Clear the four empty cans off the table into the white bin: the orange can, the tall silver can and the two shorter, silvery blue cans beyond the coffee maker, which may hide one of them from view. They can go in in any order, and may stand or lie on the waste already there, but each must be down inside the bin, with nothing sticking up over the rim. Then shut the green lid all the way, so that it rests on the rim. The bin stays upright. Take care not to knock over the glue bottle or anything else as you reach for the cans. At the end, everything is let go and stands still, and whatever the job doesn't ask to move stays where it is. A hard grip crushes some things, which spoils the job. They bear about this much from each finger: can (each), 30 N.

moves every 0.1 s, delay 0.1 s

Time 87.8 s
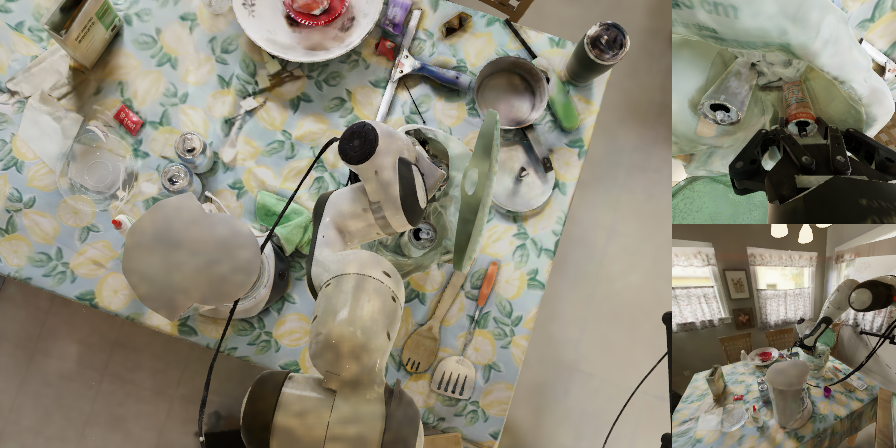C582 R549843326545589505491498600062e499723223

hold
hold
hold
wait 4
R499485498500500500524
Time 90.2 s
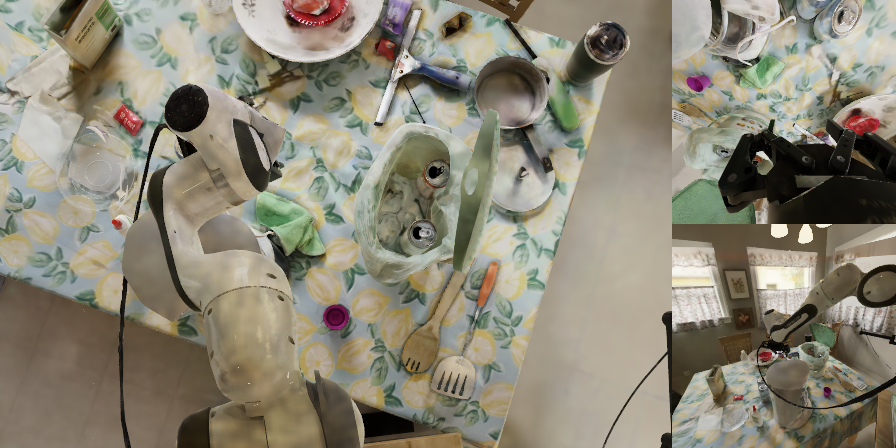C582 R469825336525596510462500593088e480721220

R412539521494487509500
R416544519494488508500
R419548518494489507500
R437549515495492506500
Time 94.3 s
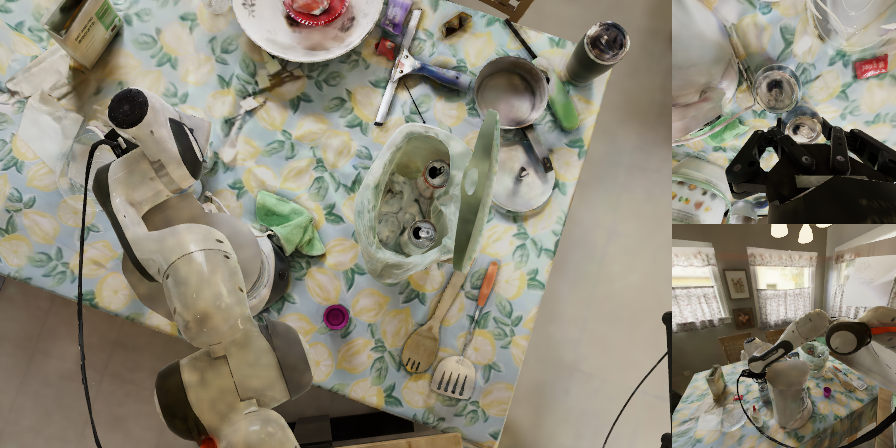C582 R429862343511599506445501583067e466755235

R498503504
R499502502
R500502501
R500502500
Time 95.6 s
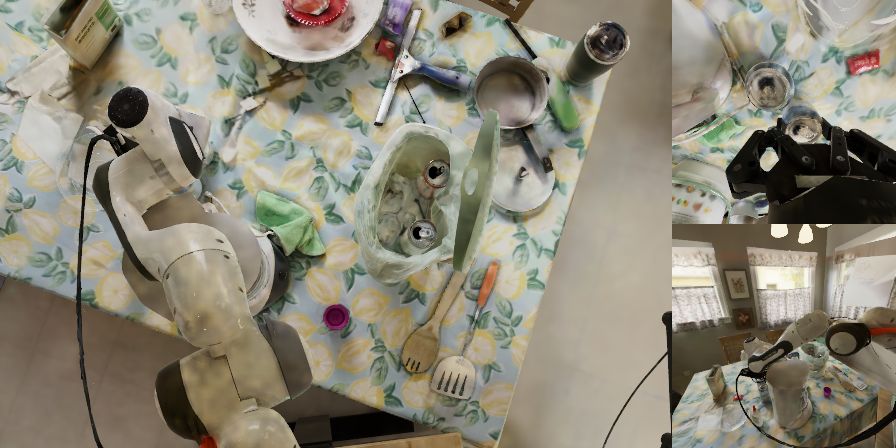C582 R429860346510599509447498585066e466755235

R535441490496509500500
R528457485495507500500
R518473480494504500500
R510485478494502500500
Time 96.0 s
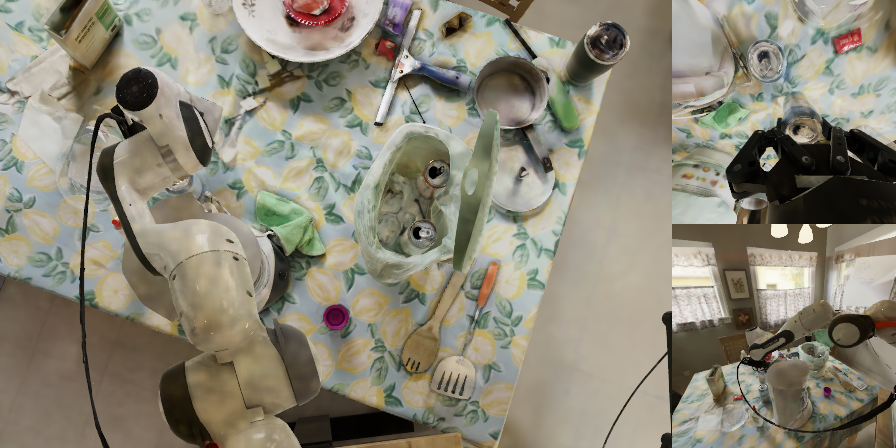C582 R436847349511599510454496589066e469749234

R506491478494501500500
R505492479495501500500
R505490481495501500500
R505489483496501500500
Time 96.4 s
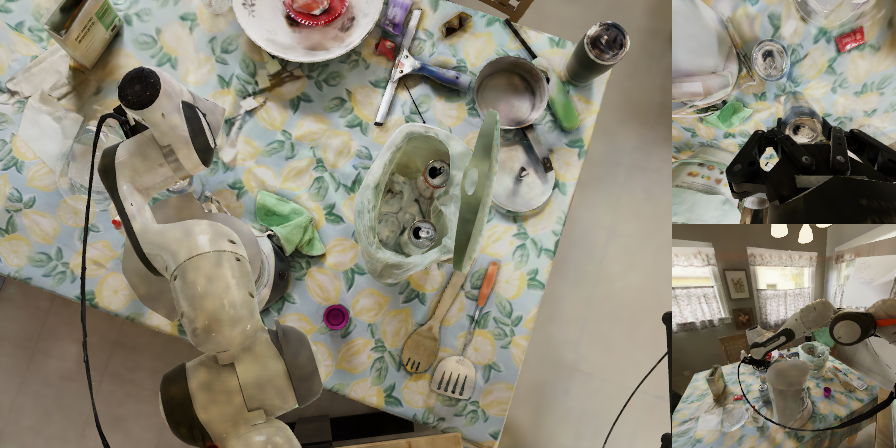C582 R437846348511599508455497589066e469747233

R504490487497500500500
R503494491
R502499495
R501503498
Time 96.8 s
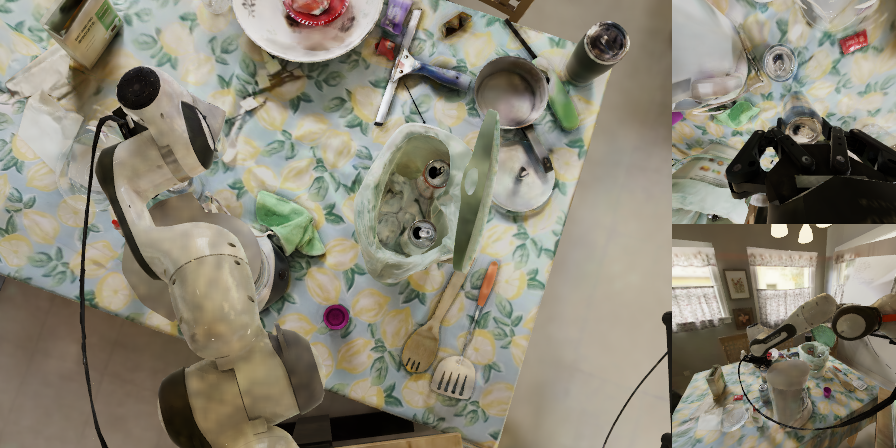C582 R438843344511599506455500590066e470743232

R499505501
R498504503
R497502504
R497501505
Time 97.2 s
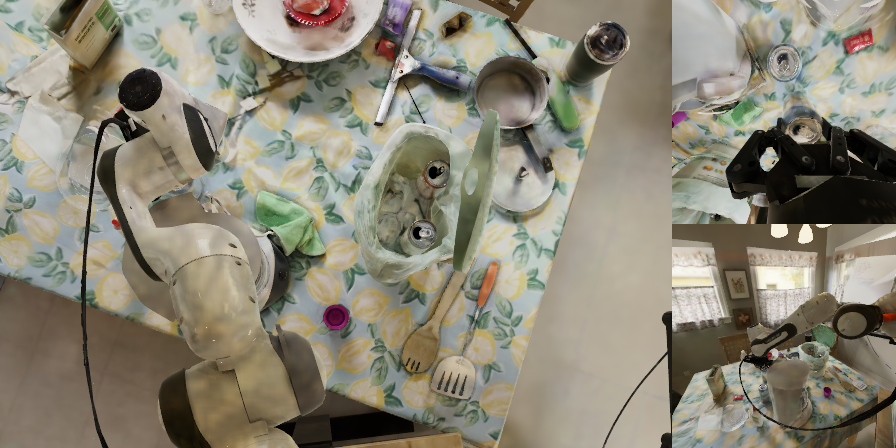C582 R439843343512599505456501590066e470742231

R497501505
R498501505
R499501505
R499501505
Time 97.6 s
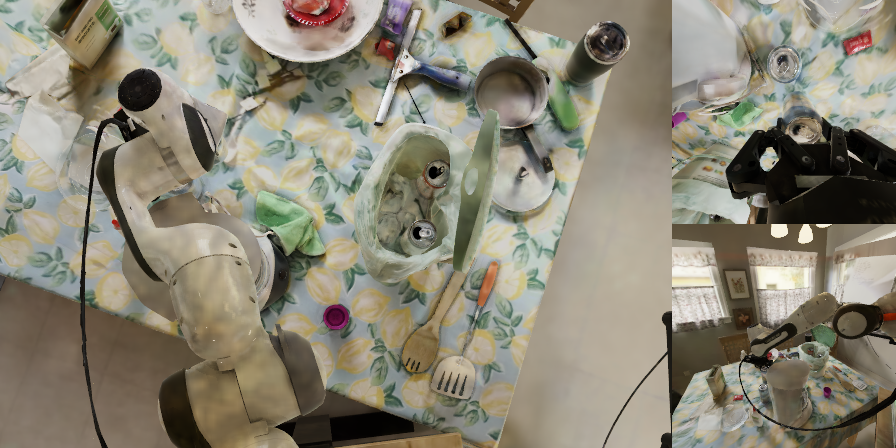C582 R439843343511599505455501589066e470742231

R499501505
R499502505
R499502504
R499503503
R499502502
hold
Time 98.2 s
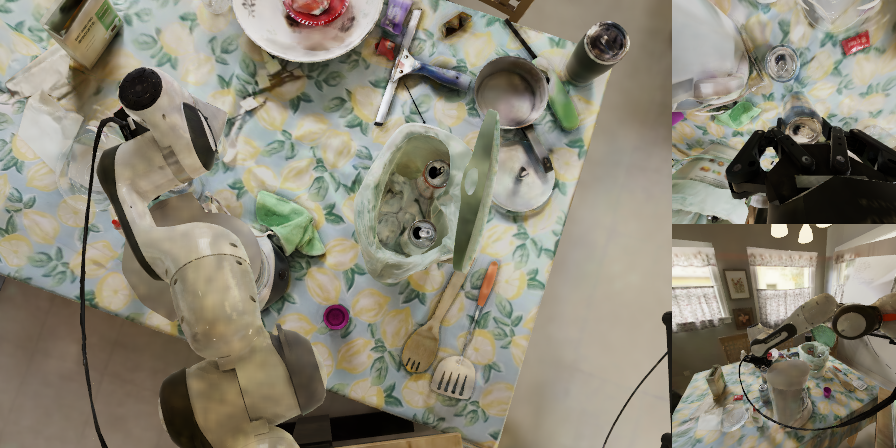C582 R438844344511599505455500589066e470743232

hold
hold
hold
hold
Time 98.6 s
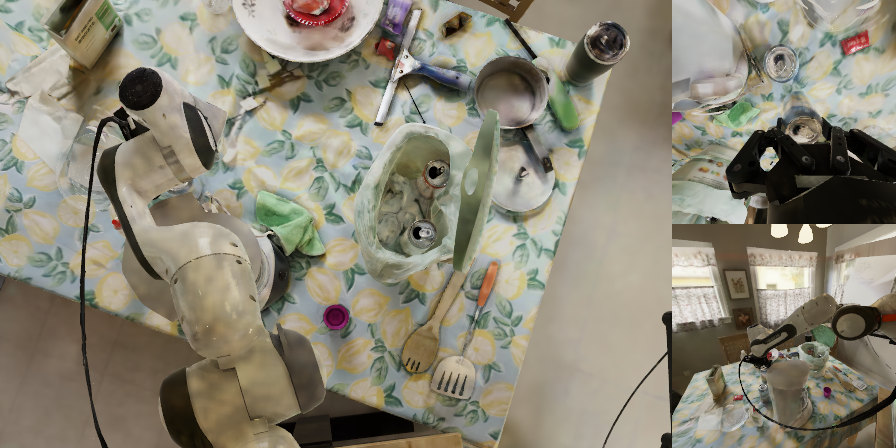C582 R438844344511599506455500589066e471743232

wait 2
R513488500500504500500
R526476501500507501500
R546460498499514501500
R561446492499519501500
R572440482498523500500
R576439472497525500500
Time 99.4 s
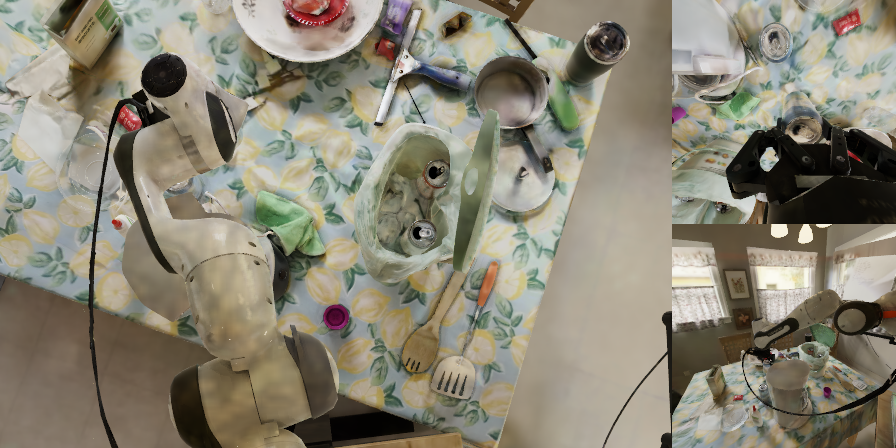C582 R450835348509599507464497593066e475739231

R577443463496527500500
R577448458496527500500
R578453455496528500500
R578457453496528500500
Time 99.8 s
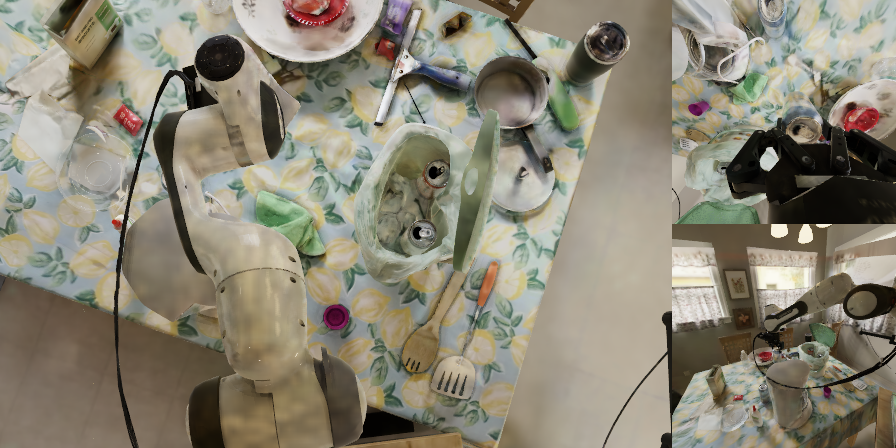C582 R473818346510599505487496599066e483727226

R578461451496527500500
R578464450496527500500
R578468450497525500500
R578472450497524501500
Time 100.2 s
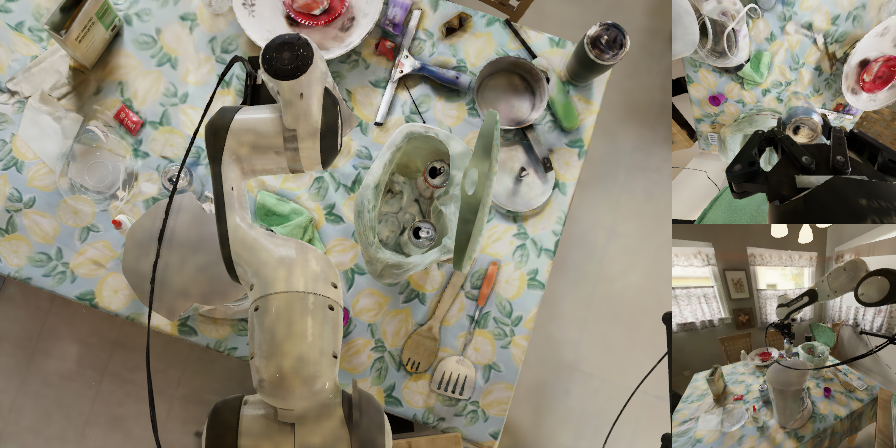C582 R499807338512599502510497599066e490718219

R577479452497522501500
R576484453497521502500
R562496460497517502500
R547505466498514502500
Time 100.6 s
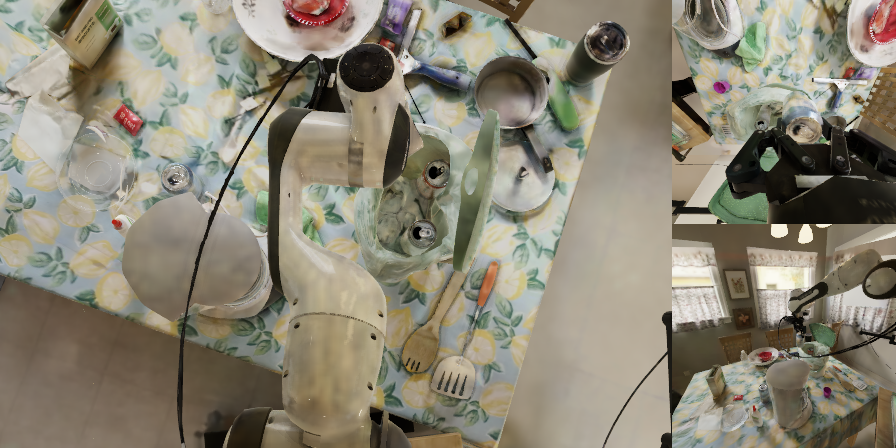C582 R524800330513599499529497596066e496713214

R524507473498509502500
R507505480498506502500
R497501486499504501500
R495499488500504501500
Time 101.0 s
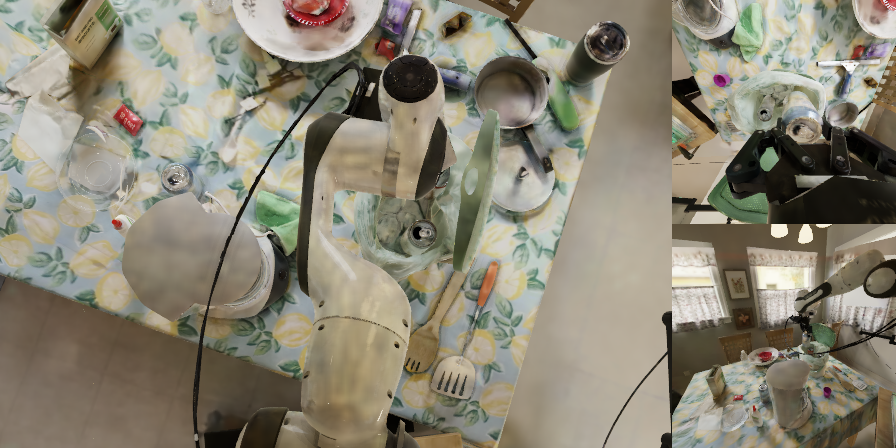C582 R534802325512599496535499594066e498713213

R496498489500504501500
R497498489500504501500
R498497490500503501500
R499497492
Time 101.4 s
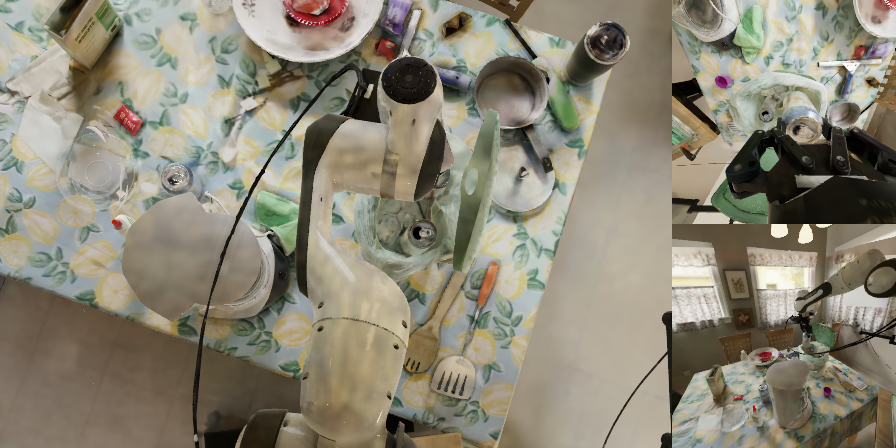C582 R533803324512599496537500593066e498712212

R499498494
R500499497
hold
R500502502
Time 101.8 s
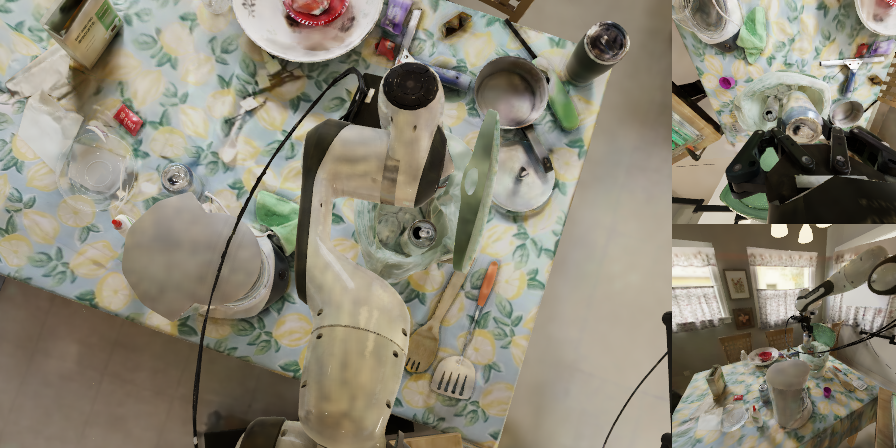C582 R533802322511599495538500592066e498710210

R501502503
R501501503
R501501503
R501501503
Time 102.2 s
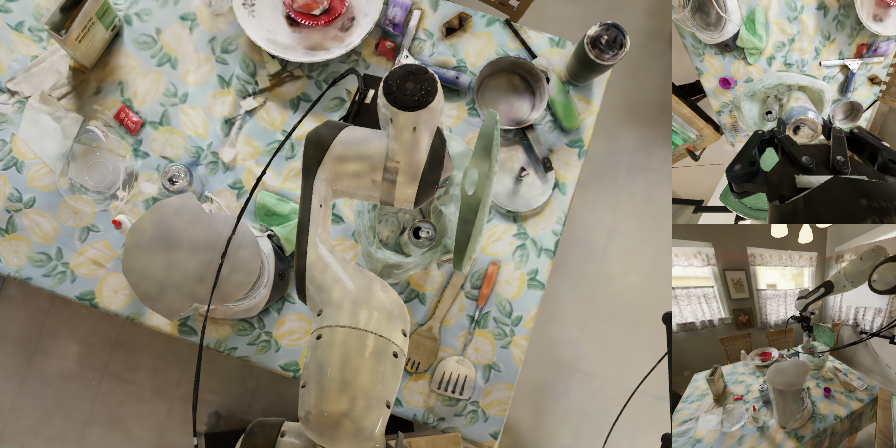C582 R533802322511599496538500592066e498710210

R501501503
R501501502
R501501502
R501514504
R502527505
R502543504498500500500
R502555502497500500500
R502558502
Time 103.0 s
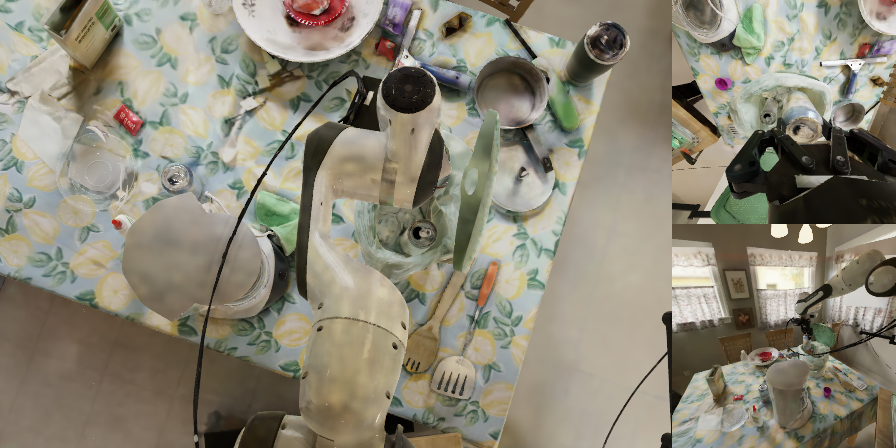C582 R533809323511599495538500593066e498712212

R501557502
R502553501
R502549500
R502546500
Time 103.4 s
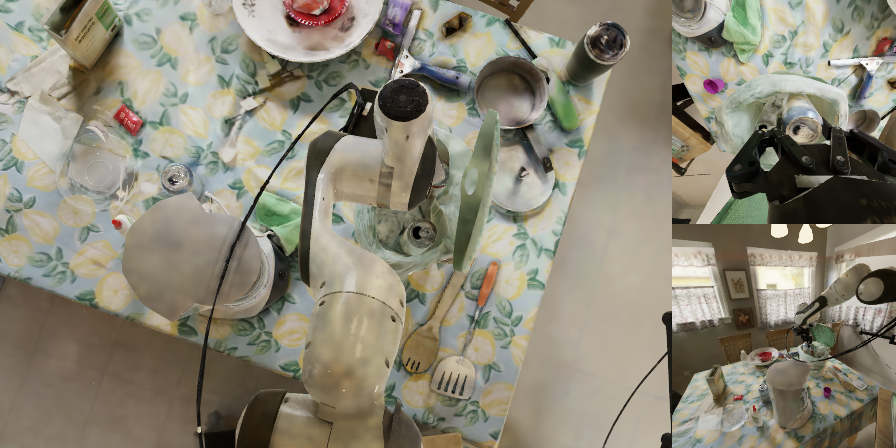C582 R533826323512599493538502593066e498718218

R503545500
R503544500
R503545500
R503543500
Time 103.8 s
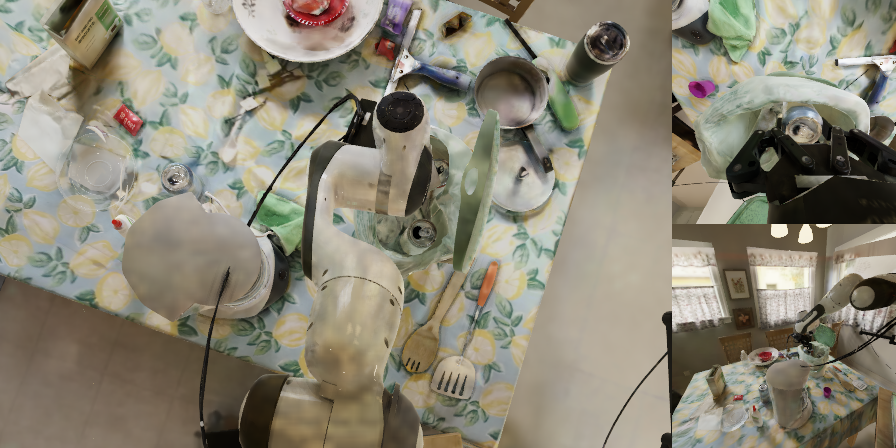C582 R534839323512599493538502593066e498723222

R503541501
R503535501
R503529501
R502518501
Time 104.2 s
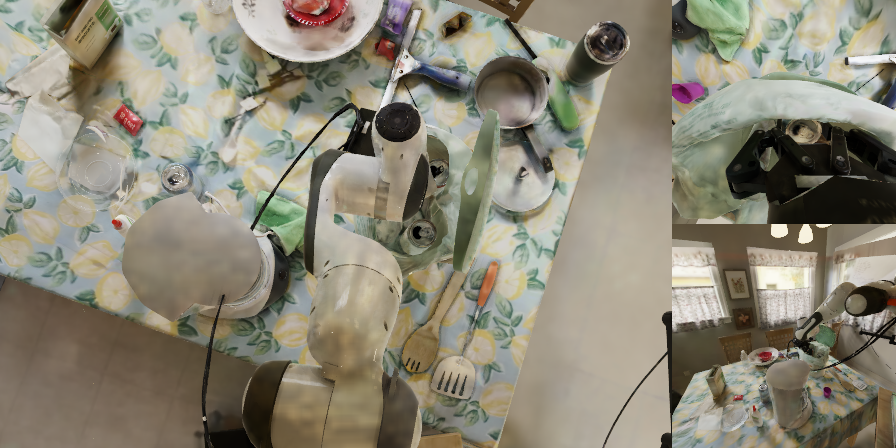C582 R534851323512599493538502593066e499728226

R501510501
R501503501
hold
hold
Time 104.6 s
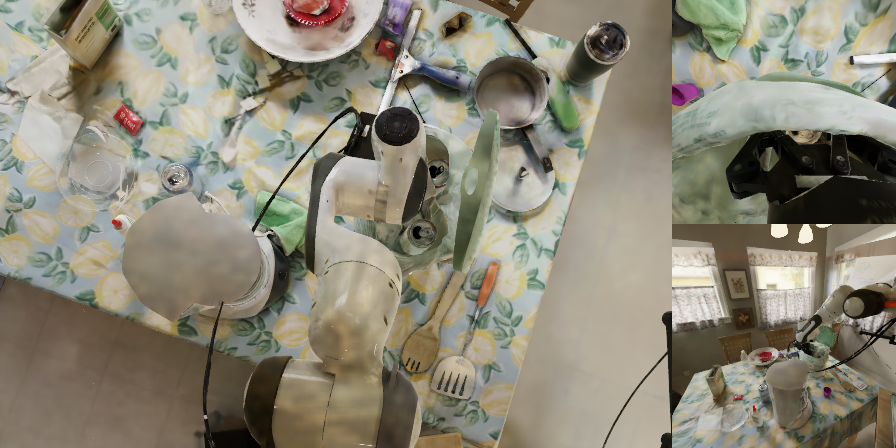C582 R534855322512599493538502593066e499729227

hold
hold
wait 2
R498500502
R498500502
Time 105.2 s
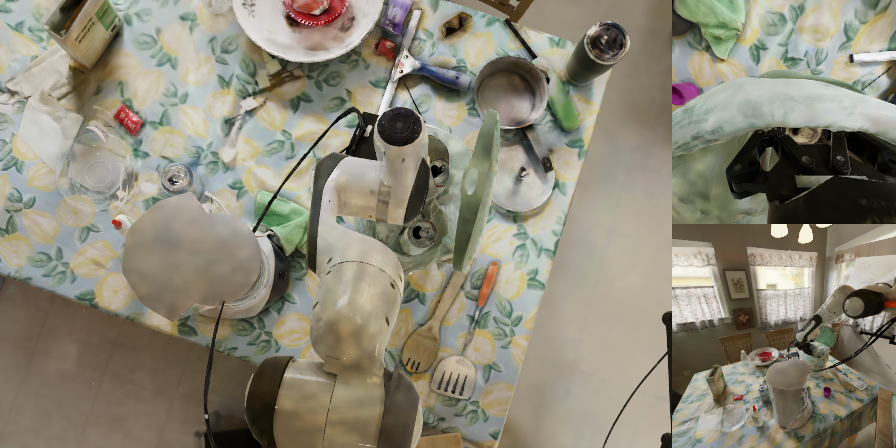C582 R535855322512599493538502592066e499729227

R498500501
hold
hold
hold
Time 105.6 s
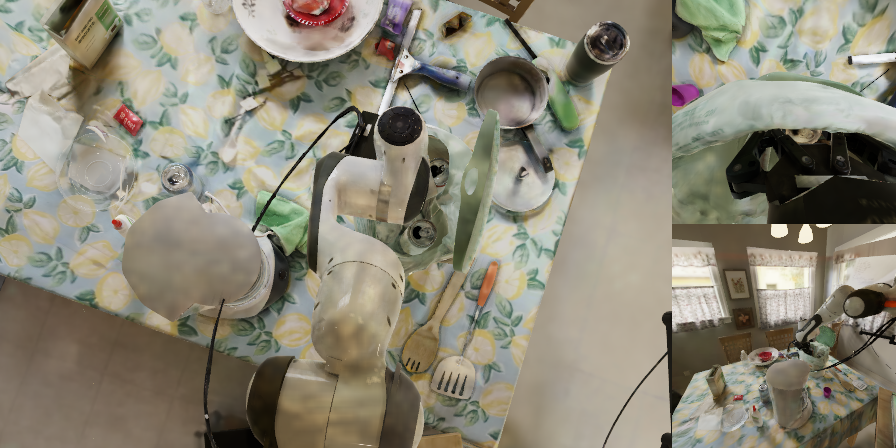C582 R535855323511599494538502592066e500730227

hold
R500501500499500500507
R500501500499500500507
R500501500499500500506
hold
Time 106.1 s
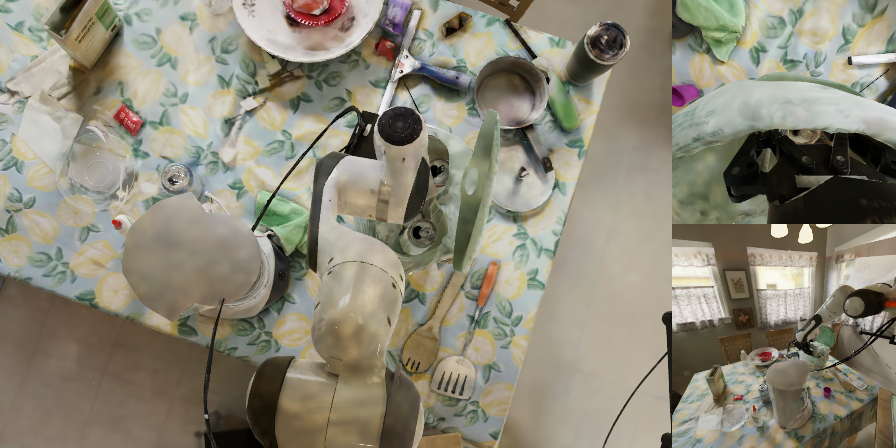C582 R534854323511599494538502592073e500730227

hold
hold
hold
hold
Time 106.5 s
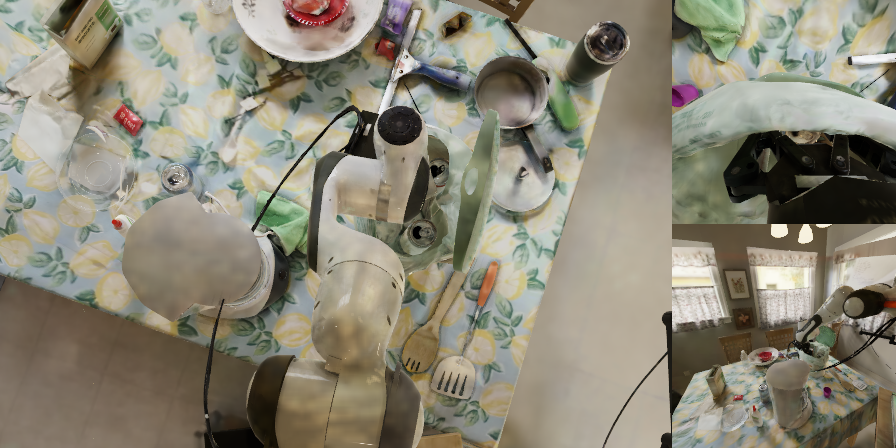C582 R535855323511599494538502592073e500730227

hold
hold
R499486499
R499473499
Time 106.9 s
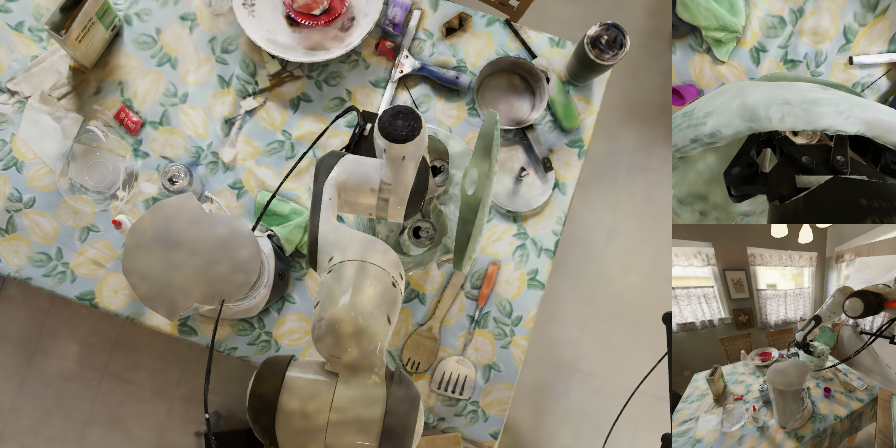C582 R534855323511599493538502592073e500730227

R496449497499501499500
R493429494
R480416493499502497500
R469412492499503495500
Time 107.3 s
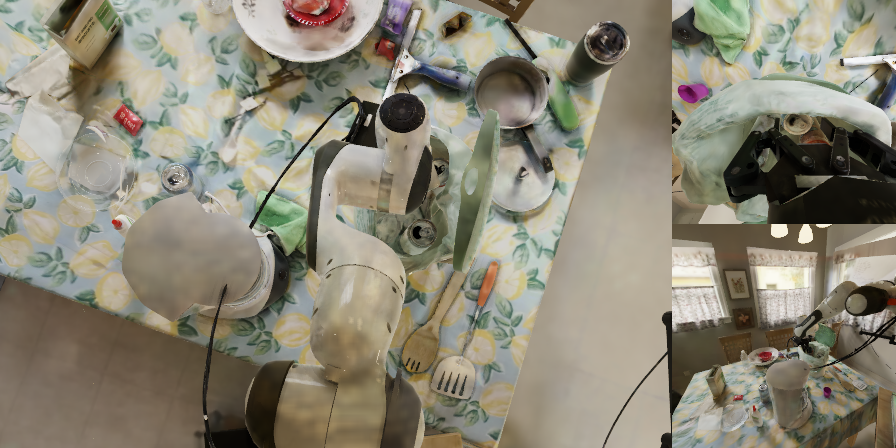C582 R534843324510599492539503592073e499726225

R448428496499503493515
R434447501498504492515
R424472506498504492513
R421490510498505492505
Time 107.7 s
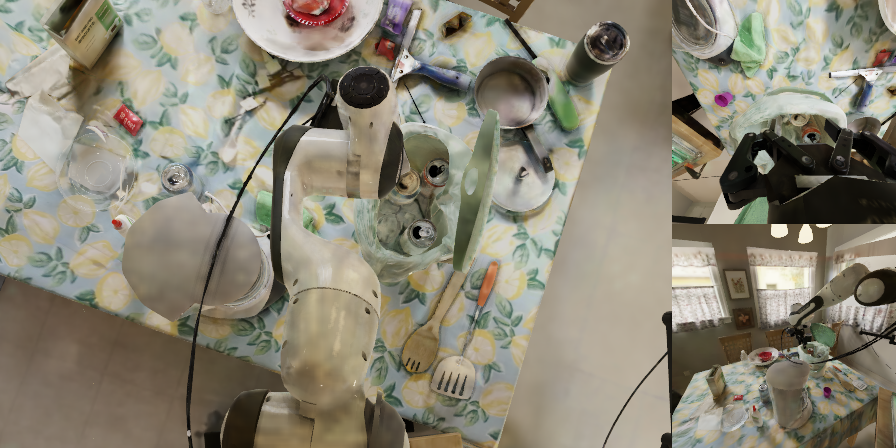C582 R514821326513599490542503591088e491718219

R422504513498505492500
R425512516499504492500
R426518518499504492500
R425521518499503493500
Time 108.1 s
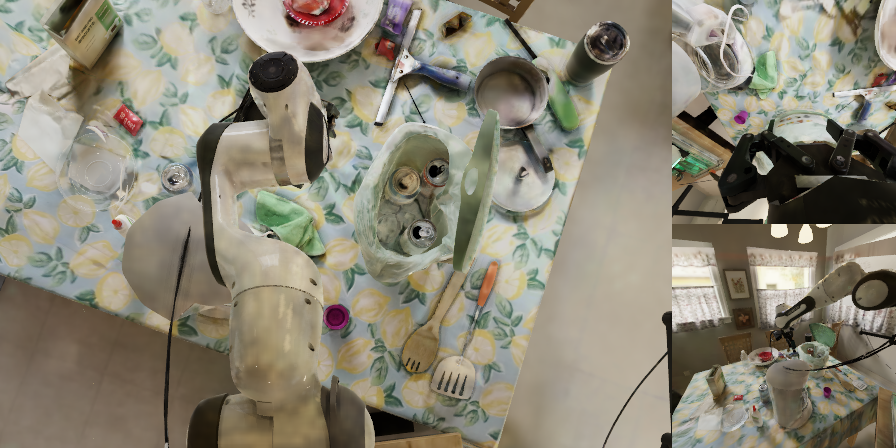C582 R491821328517598488545503589088e483721220

R424523517500502494500
R423523516501501495500
R422524512501501496500
R421525510501501497500
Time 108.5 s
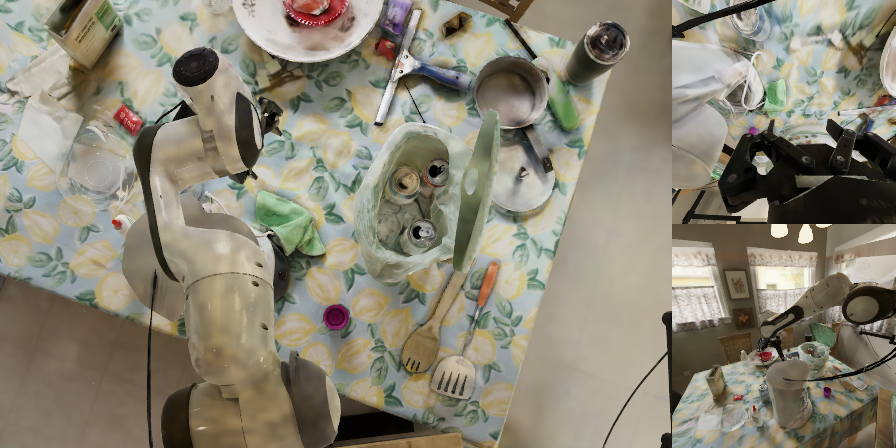C582 R466828331520597486547503588088e473730225

R421526505501501497500
R420528502
R421530497
R423532493
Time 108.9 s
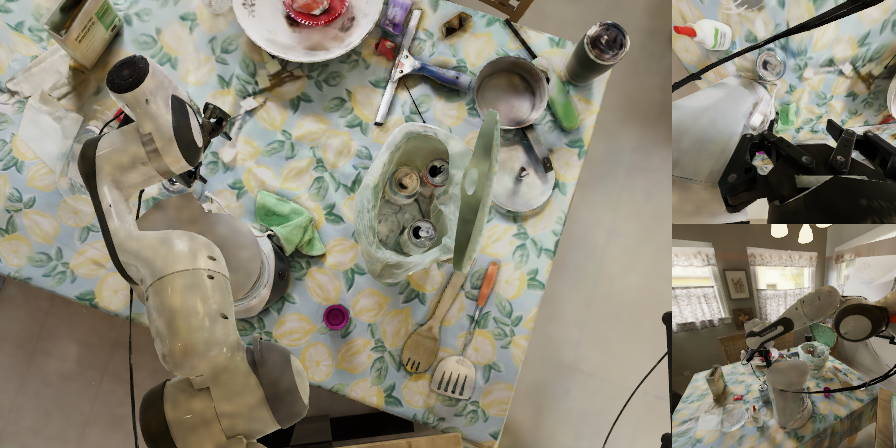C582 R442836330522597486547502588088e464740228

R439532493
R455531494
R475521498
R488511502
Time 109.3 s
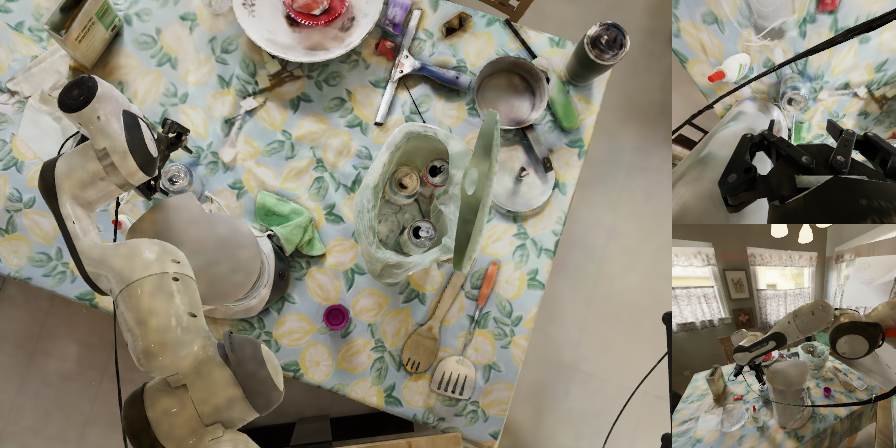C582 R425845326523596486546502589088e456749229

R494502505
R495498505
R495498504
R496499502
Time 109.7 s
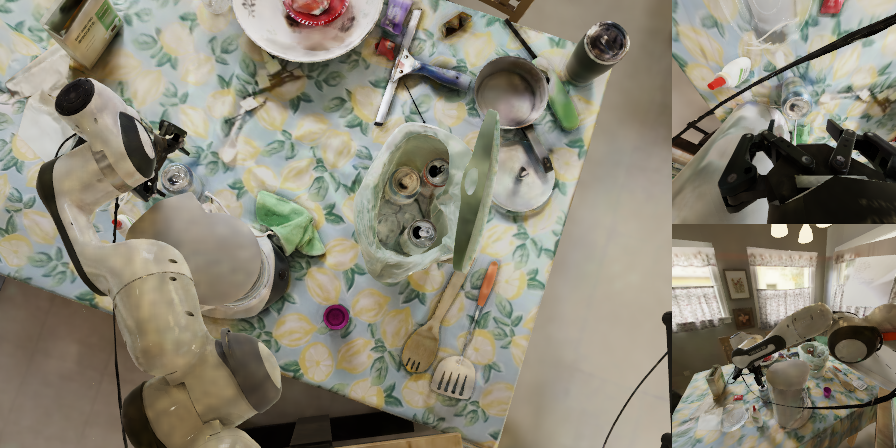C582 R423847326523596486547502588088e455751229

R497501501
R499502501
R499502501
R499502501
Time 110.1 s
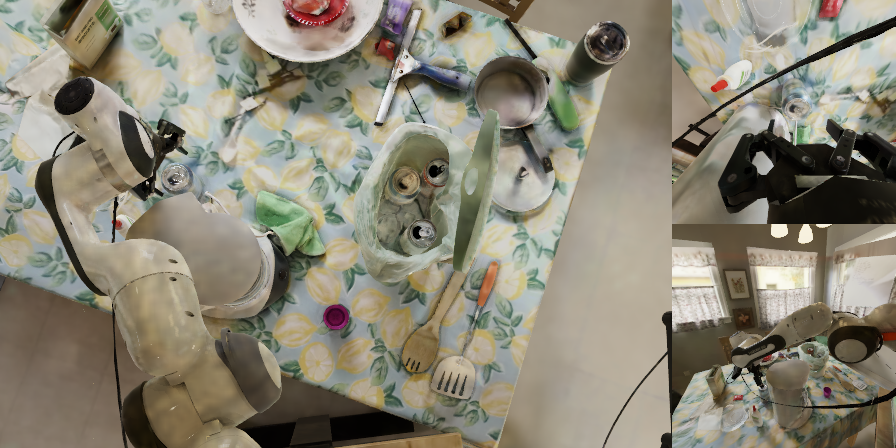C582 R423847326522597486548502588088e455751229

hold
hold
hold
hold
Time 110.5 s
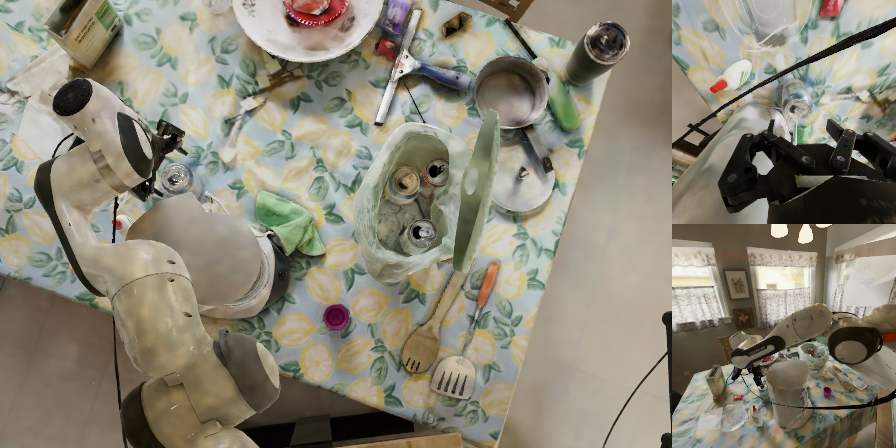C582 R422847326523596486547501588088e455752229

hold
hold
hold
hold
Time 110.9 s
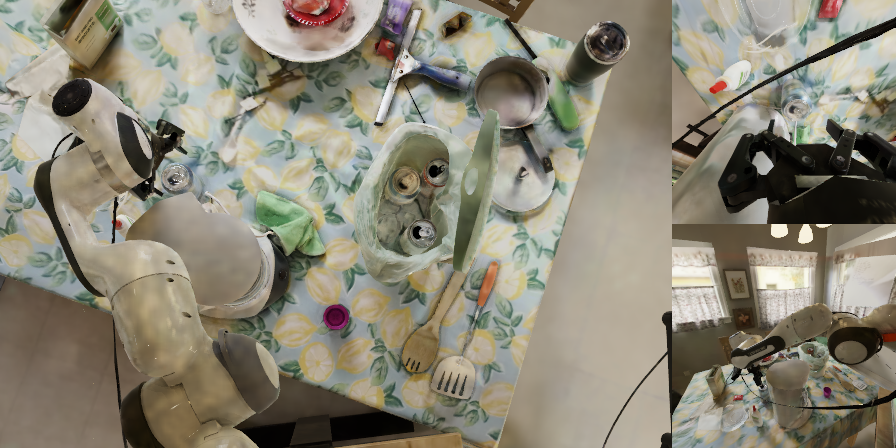C582 R422847327523596487547501588088e455752229

hold
R499511502501500501500
R498521503
R499533503
R500540501
R501536501
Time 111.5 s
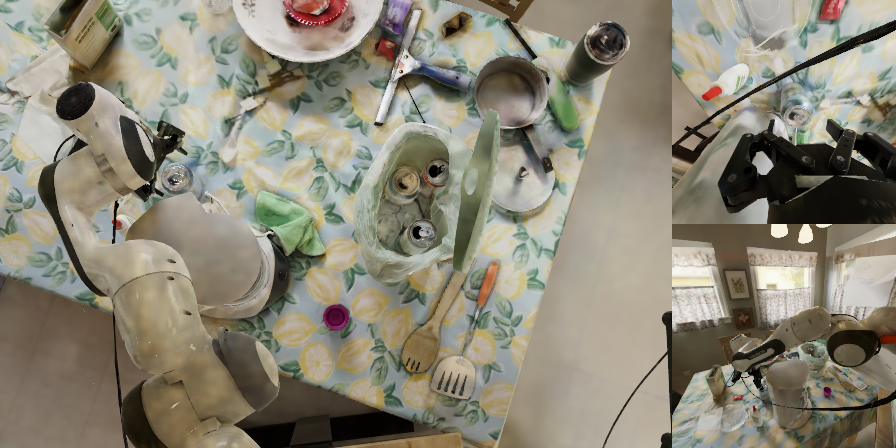C582 R422853327522597488547500588088e454754230

R500529502
R500517503
R499507504
R499500503501500501478
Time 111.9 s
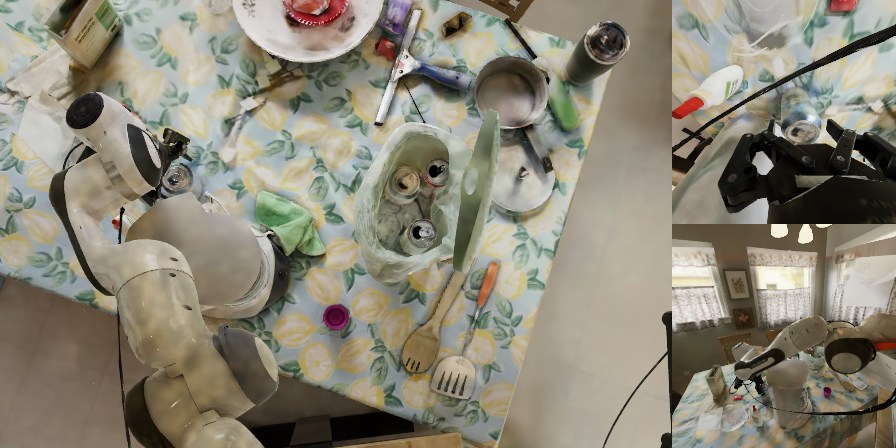C582 R422862327523597488547500588088e454759231

R500498503501500501478
R500497502500500501480
R501498500500501500489
R501498500
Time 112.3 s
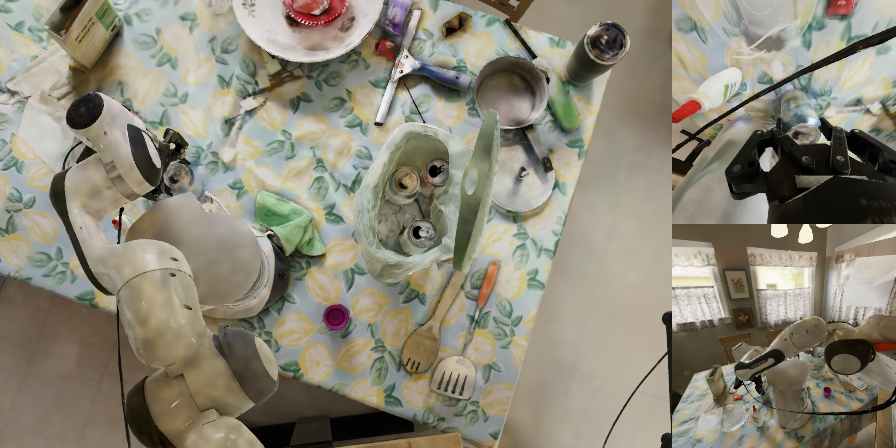C582 R421862328522597489547499588067e454760231

R501498499
R501499499
R501499499
R501499499
R500499499
R500499498
R500499498
R500497497499500500500
R501496496498500500500
R503486497
R506477498
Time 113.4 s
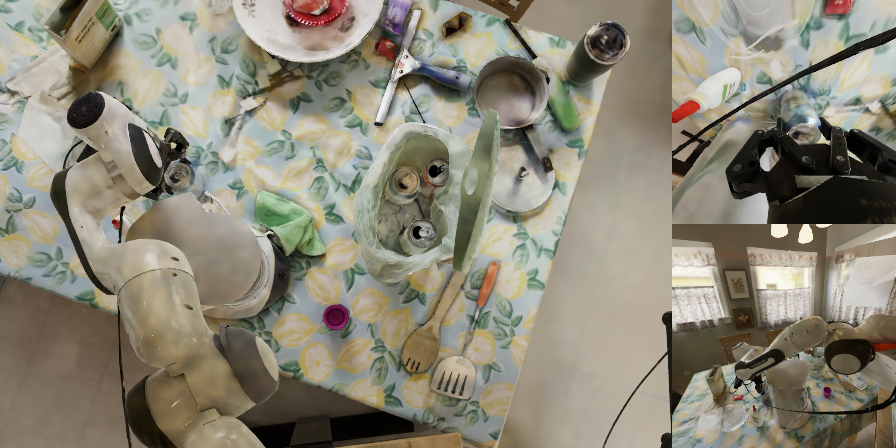C582 R422862328522597489548499588066e454760231

R518461501
R529448504
R537447504
R541452502497498499500
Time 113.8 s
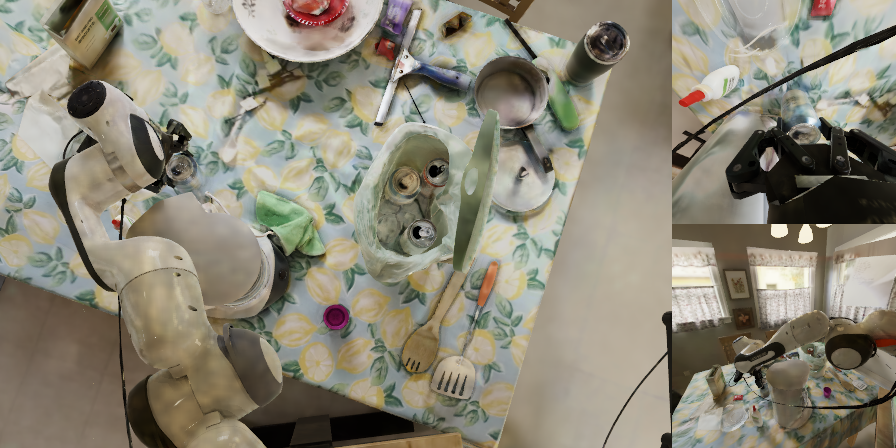C582 R425853331522597489549499587066e456756231

R531470496497497499500
R519485491497497499500
R509497488497497499500
R504501488497497499500
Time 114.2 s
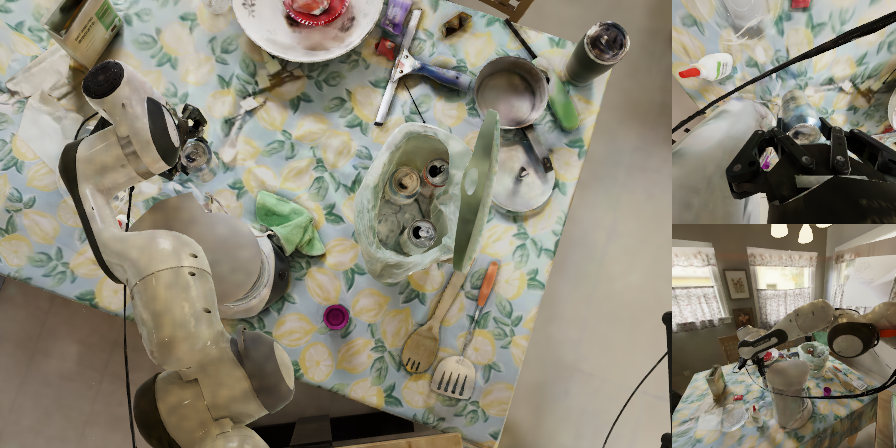C582 R433842334521597489550499587066e460749231

R503501490497496499500
R502500491498496499500
R502498493498497499500
R502497495
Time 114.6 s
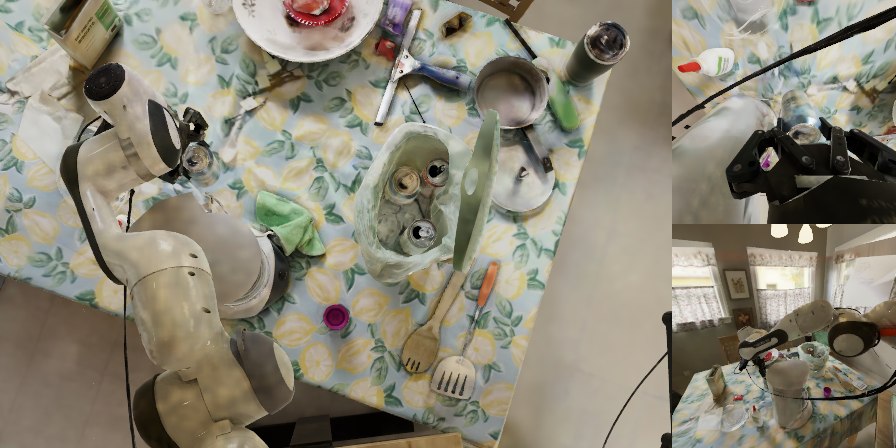C582 R434844332521597488548501588066e460749230

R502497498
R503498499
R503499500
R502500501
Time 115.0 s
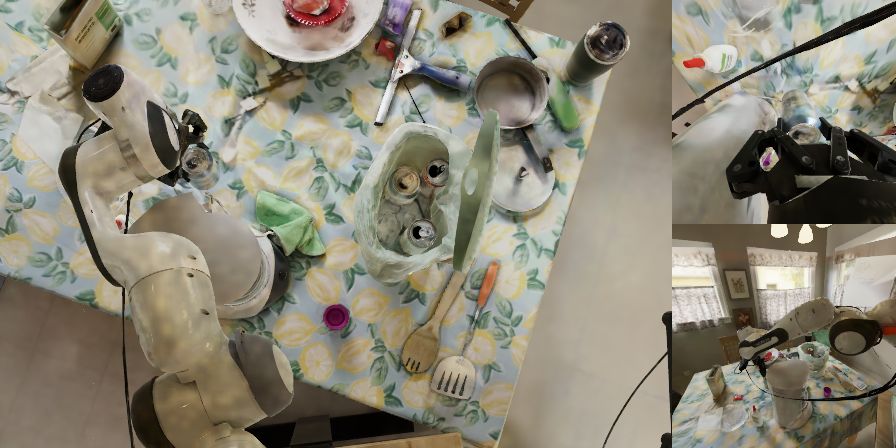C582 R434843331522597487547501588066e460747230

hold
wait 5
R500501502
R513490504
R526479505
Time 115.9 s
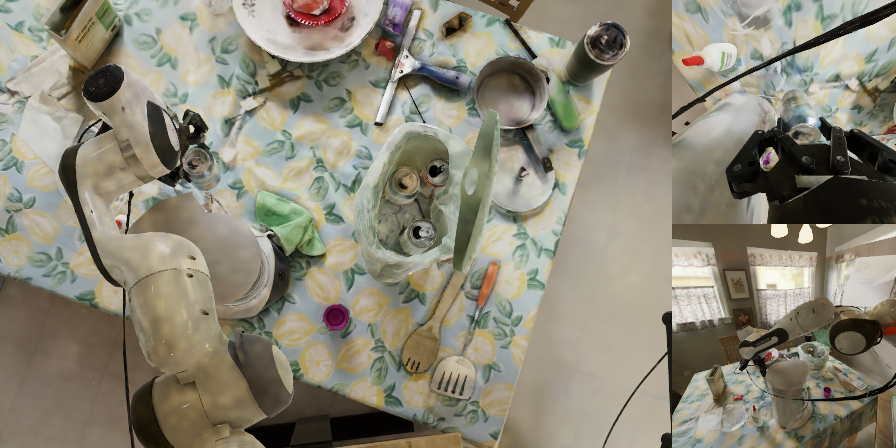C582 R435842331522597487547501588066e460746230

R546463505
R561450502
R571444495500496502500
R575444487499493503500
